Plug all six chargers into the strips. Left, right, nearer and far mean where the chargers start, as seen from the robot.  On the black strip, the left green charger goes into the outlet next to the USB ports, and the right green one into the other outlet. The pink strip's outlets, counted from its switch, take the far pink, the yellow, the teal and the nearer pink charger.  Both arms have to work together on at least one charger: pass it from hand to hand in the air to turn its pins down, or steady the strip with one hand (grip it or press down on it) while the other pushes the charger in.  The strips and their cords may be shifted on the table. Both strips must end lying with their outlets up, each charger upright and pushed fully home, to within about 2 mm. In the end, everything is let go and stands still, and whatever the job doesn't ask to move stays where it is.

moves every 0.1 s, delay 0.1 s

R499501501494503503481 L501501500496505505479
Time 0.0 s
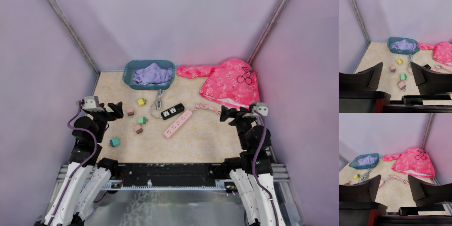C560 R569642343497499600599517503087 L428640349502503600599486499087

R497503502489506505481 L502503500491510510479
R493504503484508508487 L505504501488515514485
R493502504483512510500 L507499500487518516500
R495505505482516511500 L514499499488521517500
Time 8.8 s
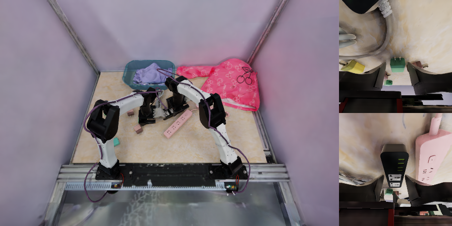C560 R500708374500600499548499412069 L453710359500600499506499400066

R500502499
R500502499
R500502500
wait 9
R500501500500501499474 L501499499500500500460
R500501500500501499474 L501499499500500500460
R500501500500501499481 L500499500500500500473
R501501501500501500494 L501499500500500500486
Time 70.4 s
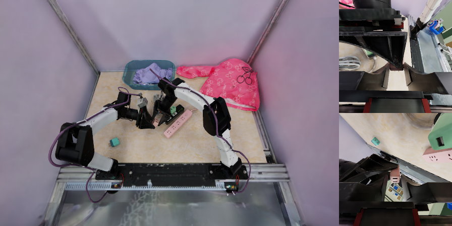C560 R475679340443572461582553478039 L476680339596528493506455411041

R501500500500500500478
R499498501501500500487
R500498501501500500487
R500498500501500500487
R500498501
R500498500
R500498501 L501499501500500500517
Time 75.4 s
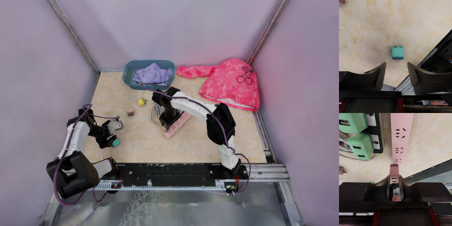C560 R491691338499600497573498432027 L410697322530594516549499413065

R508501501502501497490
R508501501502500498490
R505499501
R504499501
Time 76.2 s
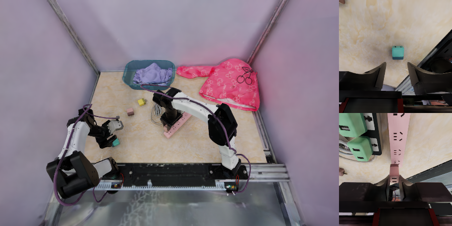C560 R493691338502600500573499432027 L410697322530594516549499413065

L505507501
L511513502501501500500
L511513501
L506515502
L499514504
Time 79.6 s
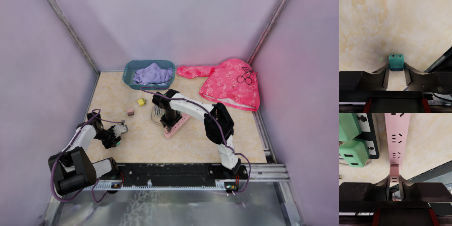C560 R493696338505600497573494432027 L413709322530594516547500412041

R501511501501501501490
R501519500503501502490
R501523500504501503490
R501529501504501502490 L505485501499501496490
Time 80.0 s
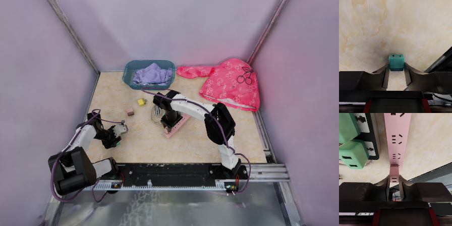C560 R493697338502600498573497432027 L413709322530594516547500412041

R500533501 L509474503499502494490
R500535501 L512465505499502492490
R500532501500501497490 L511469507501502492490
R500531502499501496490 L516475506500503490490
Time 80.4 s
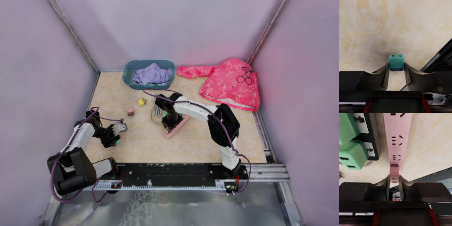C560 R494698338498600501573502431027 L414703324532593515547498412041

R500531502499501496490 L520480504499503489490
R500531502499500496490 L521479506499503489490
R500531502499501496490 L519479508501503490490
R500531502499501496490 L518481508501503491490
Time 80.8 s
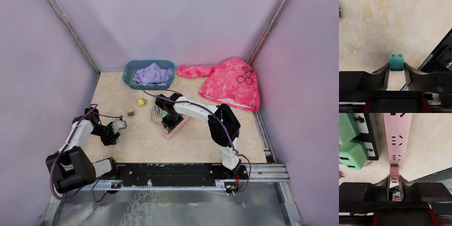C560 R494698338498600501573502431027 L417700324539591512545493411041

R500531502499501496490 L516483507501502491490
R500531502499501496490 L515483507501502492490
R500531502499501496490 L515483507501502492490
R500531502499501496490 L515483507501502492490
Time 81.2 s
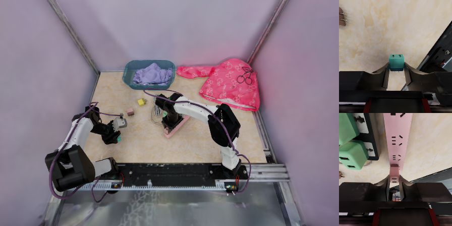C560 R494698338498600501573502431027 L419698325543590511544490411041

R500531502499501496490 L513485507501501493490
R500531502499501496490 L511487505502501494490
R500531502499501496490 L509488505502501495490
R500531502499500496490 L508489505502501496490
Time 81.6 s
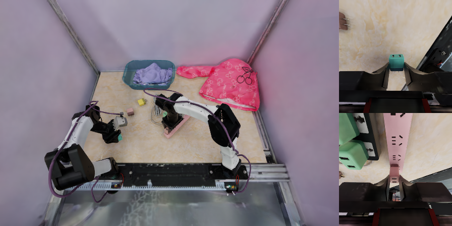C560 R494698338498600501573502431027 L421697325545589510543488411041

R500532502499501496490 L507489505502501496490
R500531502499501496490 L507489506503501496490
R500531502499501496490 L506490505502501496490
R500531502499501496490 L505494503502501497490
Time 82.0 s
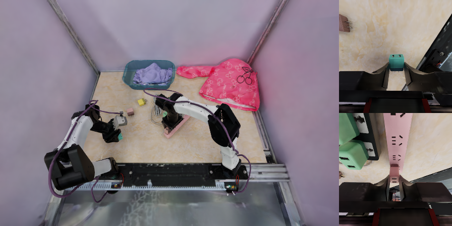C560 R494698338498600501573502431027 L422695326547587511543488410041

R500531502499501496490 L503497501
R500531502499501496490
R500531502499501496490
R500531502499501496490
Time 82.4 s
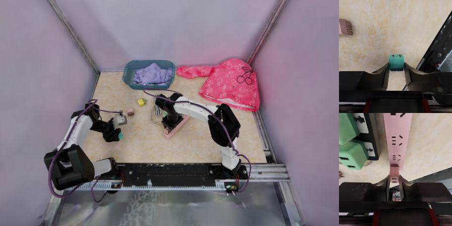C560 R494698338498600501573502431027 L423694326549586511542488410041

R500531502499501496490
R500520501499500497490 L512493505500502497490
R500509501499500499490 L524486510499503492490
R500501501 L533481513499504489490
R500501501500500500528 L538482514497502486490
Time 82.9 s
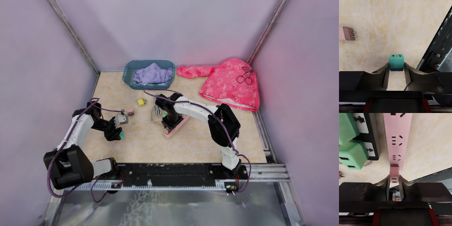C560 R494698338498600501573502432027 L427691328552585510538488408041

R500500500500500499528 L541484512495501485490
R500500500500500499525 L542485511494500484490
R500491500500500499506 L543485513494500484490
R500482501 L544486515495499483490
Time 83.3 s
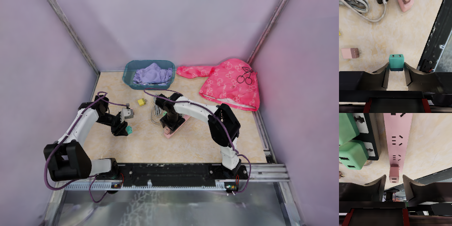C560 R494698338498600501573502432055 L439686332563577505530481407041

R499474501 L544487517496500484490
R499469501 L545488518497500483490
R501469499 L546488521497500482490
R503470498 L545488521498500482490
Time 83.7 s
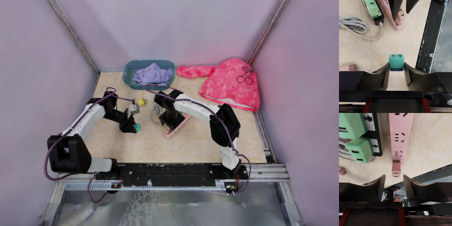C560 R493692339497600501573503432058 L453683335575566498523471407041

R502471498499497503508 L547489522497500480490
R501473499498493508508 L548489521498501479490
R501478499498492510506 L541490519498501481490
R499474503498489514500 L540492518499502480490
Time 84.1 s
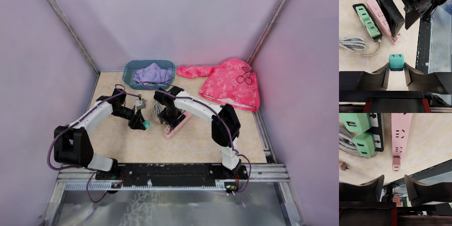C560 R493687338494600498576503435066 L466682339584553493515463408041

R497471505499487518500 L541492517499502478490
R494471506499484521500 L531494514500501482490
R490471508499483523500 L520496510500501488490
R488471508500482524500 L508499504499500493490
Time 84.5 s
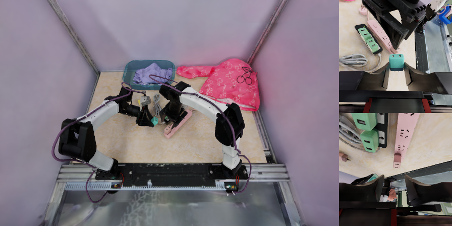C560 R494682341481598493581512443066 L476680343591540491507462408041

R485471509500481525500 L504502502499499496490
R483471510500481526500 L502503501499499497490
R482473512500481527500 L502503501
R481480511499481526500 L501503499
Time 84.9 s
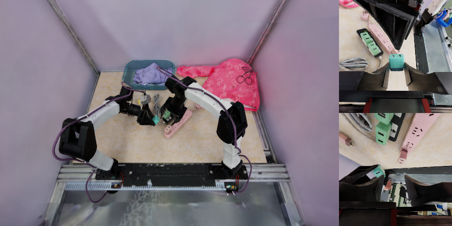C560 R492675343462592487585528455066 L476679343592537491507462408041

R481487509498481525500 L500503499
R481490507498481525500 L500502499
R480489505498481525500 L500502500
R479491504499482526500
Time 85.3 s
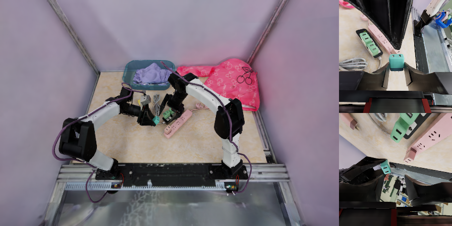C560 R489675346449582476584543467066 L477680343593536491507461408041

R477494501499482525500
R480497498499487519500
R483496499500491514500
R485496500501496510500
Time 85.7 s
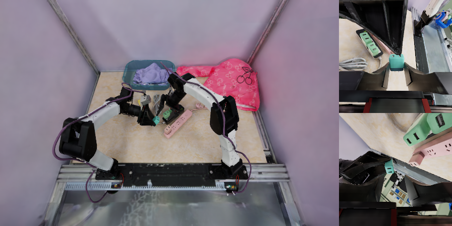C560 R485676346441573467580554476066 L477680343593536491507461408041

R485496499501497508500
R483500498501498507500
R482504495500498506500
R482507493499498505493
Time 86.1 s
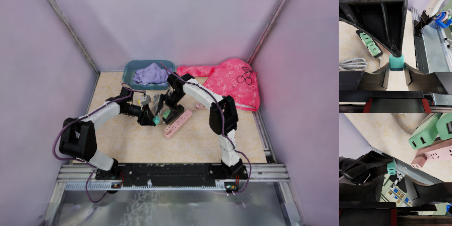C560 R483676346438572468578558478066 L477680343593536491507461408041

R483508492498499504493
R484506494498500503494
R485505495497500503500
R485505495497501503484
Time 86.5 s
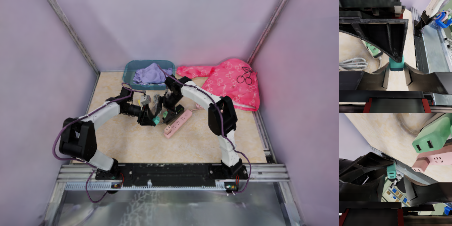C560 R481678345438571468578559480059 L477680343593536491507461408041

R486506495497501503485
R486507494497501502489
R487504495497500503500
R489501497498500503500
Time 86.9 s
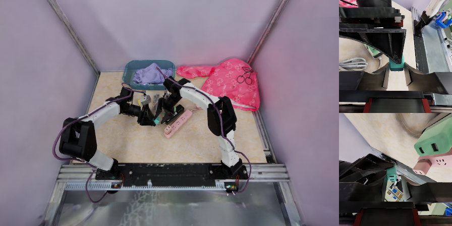C560 R479680344438571468578559480044 L477680343593536491507461408041

R491501498497500502500
R492502497497500502500
R493501497497500502500
R493501497497500502500
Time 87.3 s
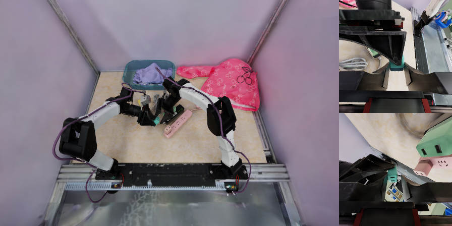C560 R478680344437571468578560480044 L477680343593536491507461408041

R493500497497500502500
R495500498
R497499499
R499498500
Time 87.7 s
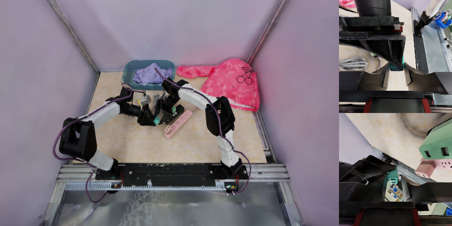C560 R477681343437570466577560478044 L477680343593536491507460408041

R500497501
R500498501
hold
R500499501501500500469
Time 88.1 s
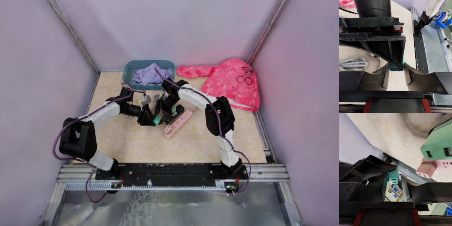C560 R476681343436569466577560478044 L477680343593536491507460408041

R500499501501500500469
R500499501501500500478
R501499501501500500486
R501499501501500500486
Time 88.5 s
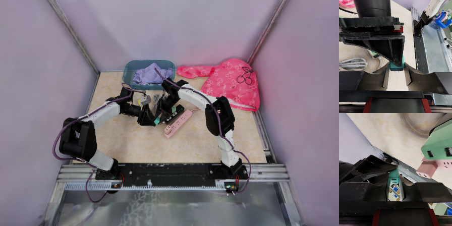C560 R476681343436569466577560478027 L477680343593536491507460408041

R501499501501500500486
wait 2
L499500500500500500517
L499500500500500500517
L500500500500500500515
hold
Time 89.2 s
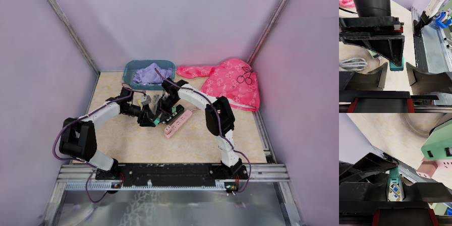C560 R476681343436569466577560478027 L477680343593536491507460408057

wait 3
R512490505501502497490 L487498507501500503500
R523481510501503495490 L474496513501499505500
R527476512501504495490 L468495517501499507500
R531474513503508490490 L465497523503497514509
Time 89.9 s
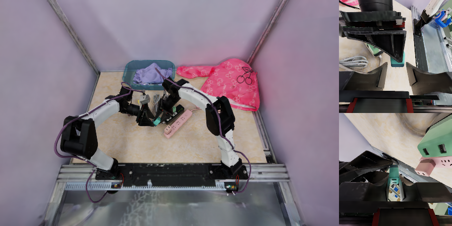C560 R479679345437571467578558476027 L472679347592538492508461408057

R532477509504511484490 L467501522502497521509
R532480504504514480490 L469505528502497527506
R530483503504516478490 L468508535502495530500
R523488502502514482490 L473510526501496524500
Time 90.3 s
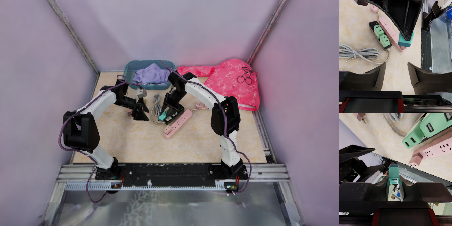C560 R487675349444579475582550471027 L466678354586551495515465407065

R522494503501515482490 L473512527501495524500
R522499503501516481490 L473512530500494525500
R520499502501514483490 L477509529501495521500
R520499502502515482490 L478510534502494523500
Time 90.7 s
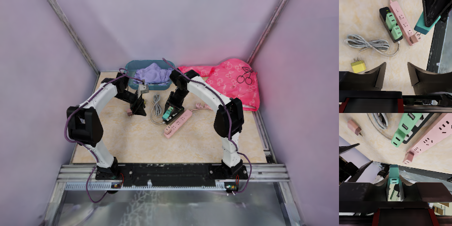C560 R492674350455588483585537462027 L461681363574568498524472407065

R520501500503516481490 L479512533501494525500
R517501500503514484490 L482509530501494522500
R516504498503514482490 L483511533502494523500
R518508497503516480490 L482513532501493526500
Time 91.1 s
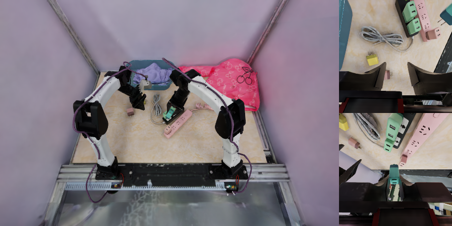C560 R497675351468594492584525452027 L456685375558581502532479408065

R516509496501514482490 L484509528502494522500
R516512495502515481490 L484511531502493524500
R517516495502517479490 L482513529502492526500
R515513495502514482490 L484508526502493521500
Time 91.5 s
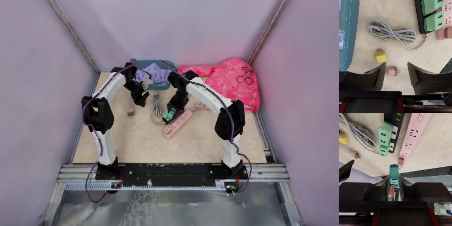C560 R499678351481598497581514443027 L453689384541591506539488408065

R514520494501513483490 L485511523503493522500
R514525495501512484490 L485510517502493522500
R514529496501511485490 L486507519503493522500
R508527496501508489490 L489507517503494520500
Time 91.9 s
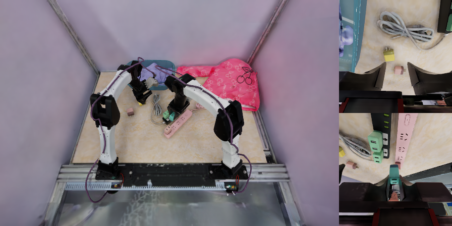C560 R502683349494600499576504435027 L452694391525596508543497410065

R502523497502506493490 L489507512502494517500
R500520497502504495490 L488505508502494514500
R499517497502503495490 L489503508503495512500
R499515497502503496490 L491501508503495511500
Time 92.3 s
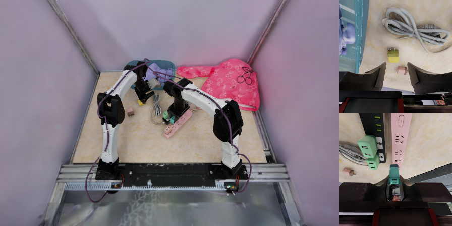C560 R501688348497600499574502433027 L450698393514599508545501410065

R500514497501503496490 L493500508504496510500
R501515496501502496490 L495501509504496509500
R501514496501502496490 L494501508503496509500
R502512496501502496490 L494500508503496507500
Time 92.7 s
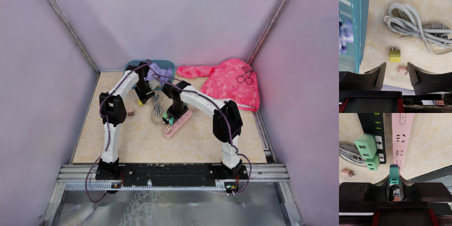C560 R500690348497600500574503433027 L450699394508599509545504411065

R503510497500502496490 L494498507503497506500
R504507498500502496490 L495496504503497505500
R505506498500502496490 L495494504503497505500
R505506498500502496490 L496494504503497504500
